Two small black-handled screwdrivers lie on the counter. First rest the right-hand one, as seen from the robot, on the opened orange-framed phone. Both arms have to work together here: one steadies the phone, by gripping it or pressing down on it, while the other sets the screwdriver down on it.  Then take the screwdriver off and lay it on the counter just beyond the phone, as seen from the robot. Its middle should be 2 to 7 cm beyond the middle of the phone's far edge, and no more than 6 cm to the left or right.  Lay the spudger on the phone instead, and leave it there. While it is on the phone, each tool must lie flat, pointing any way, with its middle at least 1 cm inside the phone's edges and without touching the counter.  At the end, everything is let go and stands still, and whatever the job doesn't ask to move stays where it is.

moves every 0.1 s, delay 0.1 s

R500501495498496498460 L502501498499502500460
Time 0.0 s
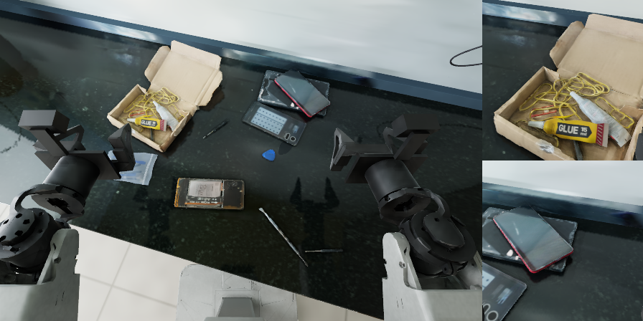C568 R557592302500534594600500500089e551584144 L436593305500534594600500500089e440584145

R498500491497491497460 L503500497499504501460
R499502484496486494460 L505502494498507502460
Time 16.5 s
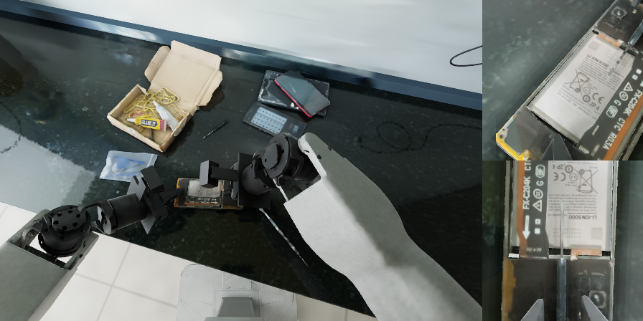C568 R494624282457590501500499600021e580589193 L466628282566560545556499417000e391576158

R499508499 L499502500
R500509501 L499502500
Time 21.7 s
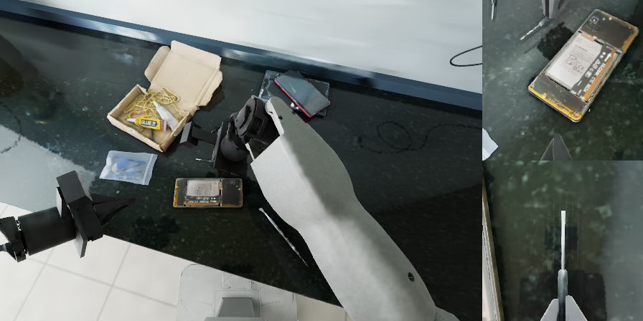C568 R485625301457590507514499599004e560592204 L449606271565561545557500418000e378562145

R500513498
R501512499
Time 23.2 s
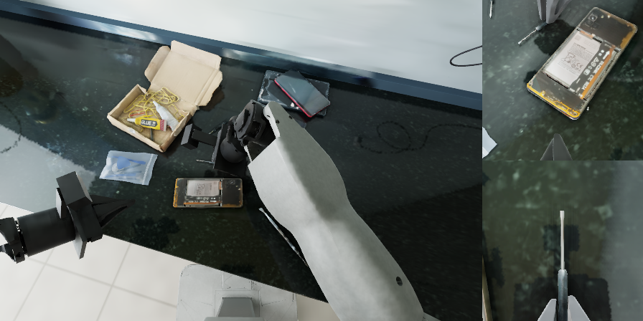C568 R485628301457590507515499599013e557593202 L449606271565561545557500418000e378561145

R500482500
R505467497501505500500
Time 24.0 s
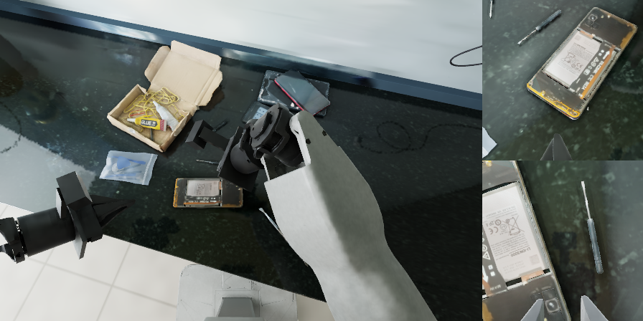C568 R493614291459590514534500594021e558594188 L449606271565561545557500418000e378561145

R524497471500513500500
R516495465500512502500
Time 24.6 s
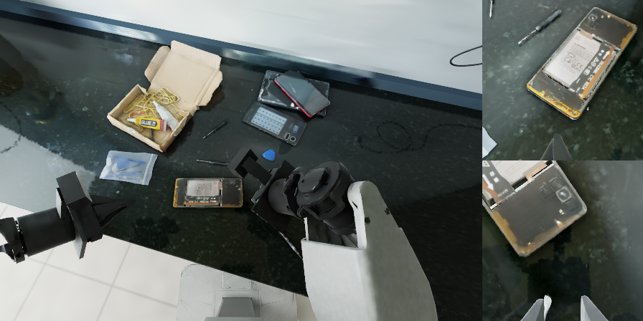C568 R509613276467591525558499581021e547590159 L449606271565561545557500418000e378561145

R521495468500513501500
R524496471500513501500e468476454
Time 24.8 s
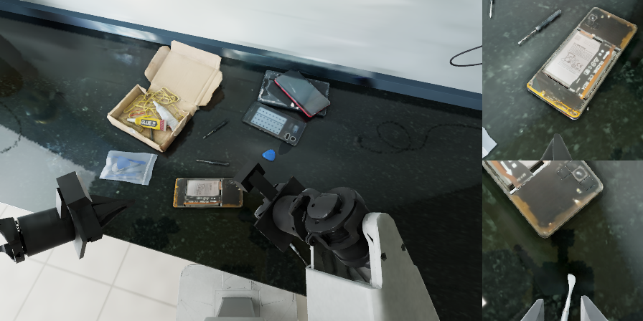C568 R511612269467590528565500576021e541586149 L449606271565561545557500418000e378561145

R521497473500512501500e468476459
R516496476501511501500e472477465
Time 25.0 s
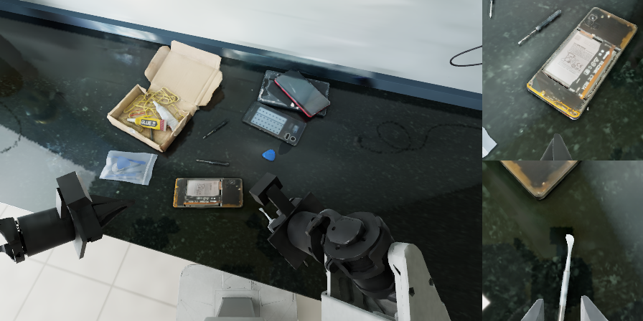C568 R518613264471591530571499571021e537582141 L449606271565561545557500418000e378561145

R509496480500507501500
R509501487500504501500
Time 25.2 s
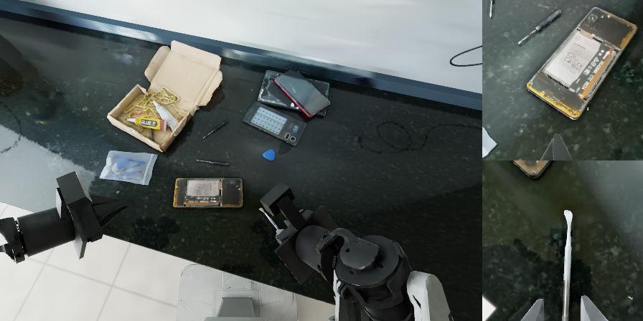C568 R519613259472591532576500565021e531578135 L449606271565561545557500418000e378561145

R511503494
R508503494
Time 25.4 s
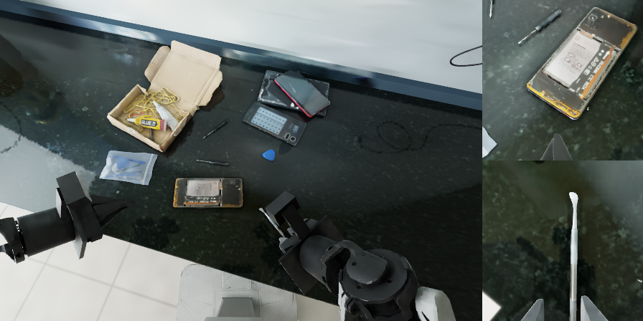C568 R522614257473591532577500564021e530576132 L449606271565561545557500418000e378561145

R505502494
R502503498
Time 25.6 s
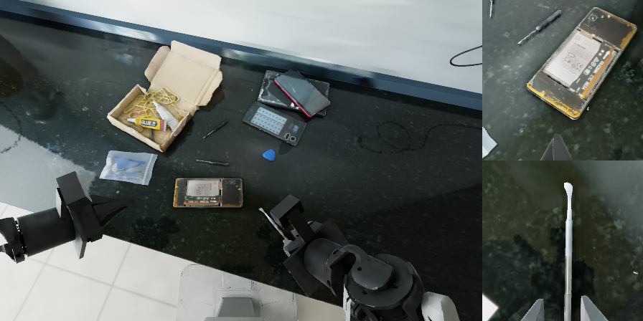C568 R523615256473591533577500564021e530575131 L449606271565561545557500418000e378561145

R500504502
R498504504
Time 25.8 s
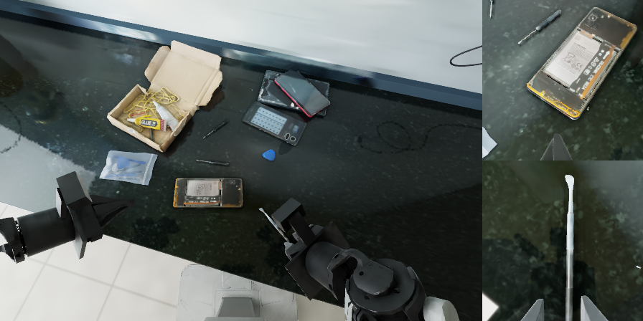C568 R523615255473591533577500564021e530574130 L449606271565561545557500418000e378561145

R498506504
R498505504
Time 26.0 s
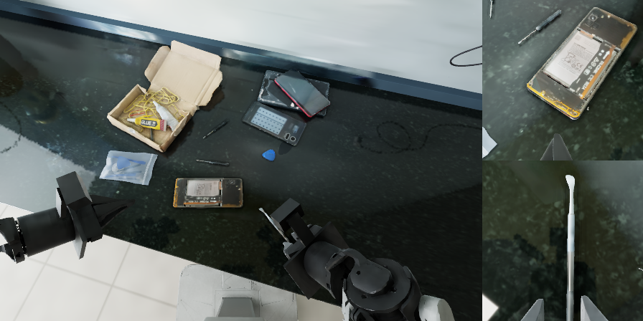C568 R523617255473591533577500564021e529574130 L449606271565561545557500418000e378561145

R499502503
R500500502
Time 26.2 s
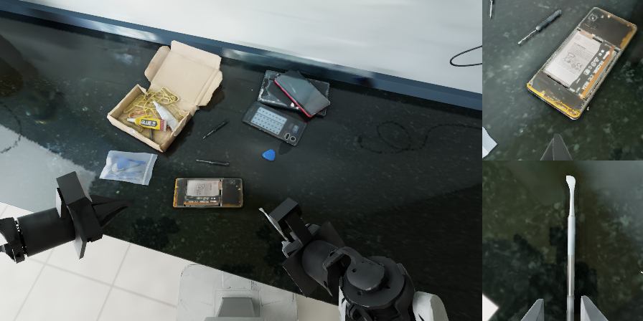C568 R523618256473591533577500564021e529574130 L449606271565561545557500418000e378561145

R500499502
R500499502
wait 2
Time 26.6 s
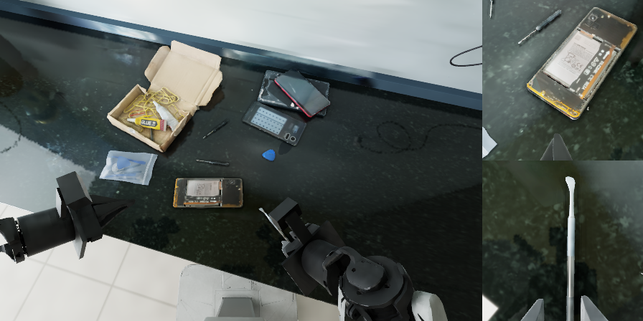C568 R523618256473590533577500564021e529574130 L449606271565561545557500418000e378561145

hold
hold
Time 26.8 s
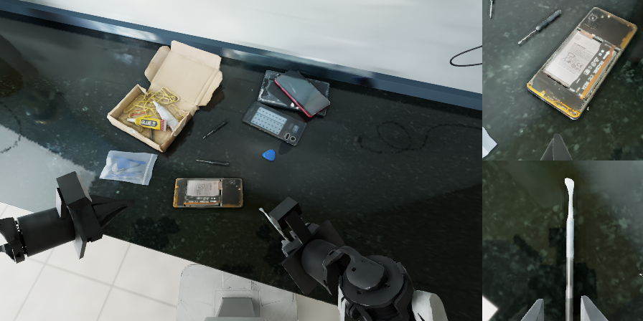C568 R523617256473590533577500564021e529574130 L449606271565561545557500418000e378561145

hold
R501510500
R502518501
R501516499
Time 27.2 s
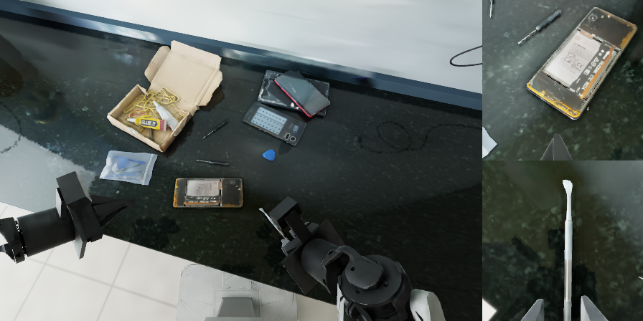C568 R523619257473590534577499564021e529574130 L449606271565561545557500418000e378561145

R499512500500501500500
R499510502e506502501
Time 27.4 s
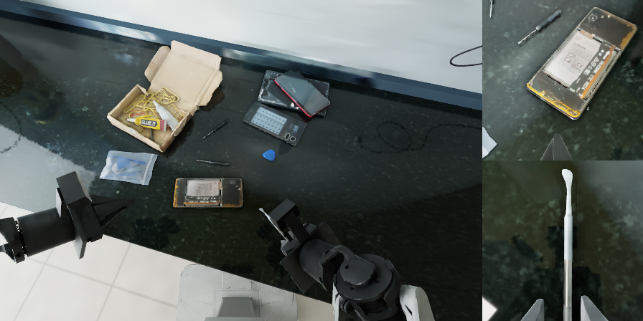C568 R523623257473590534577499564021e528574131 L449606271565561545557500418000e378561145

R499512501e509503501
R500511500
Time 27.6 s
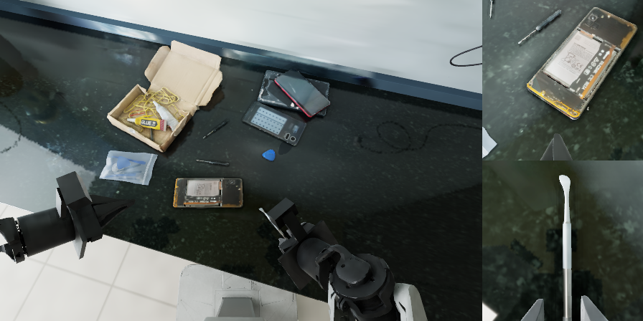C568 R522624257473590535578500562021e527574131 L449606271565561545557500418000e378561145

R500508502
R499505501
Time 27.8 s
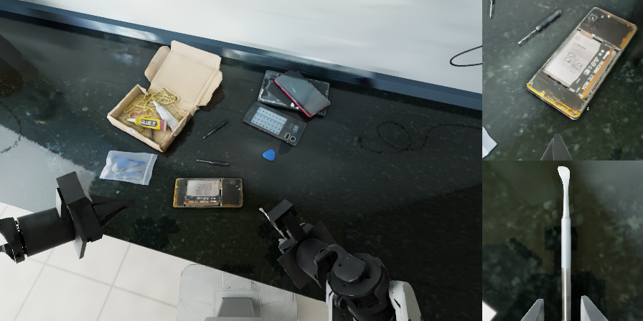C568 R523627257473590534578499563021e529575131 L449606271565561545557500418000e378561145

R499505502
R499506502e507503502
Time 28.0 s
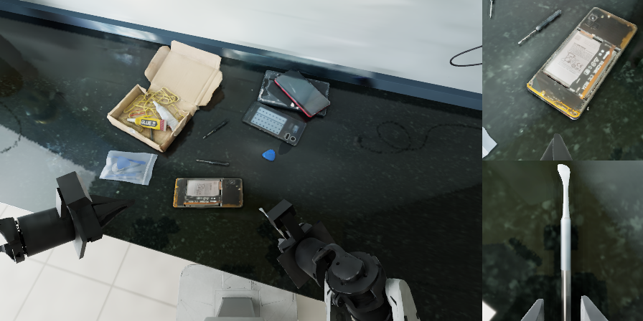C568 R523628257474590534578499563021e529575131 L449606271565561545557500418000e378561145

R498507502e508503503
R499504501
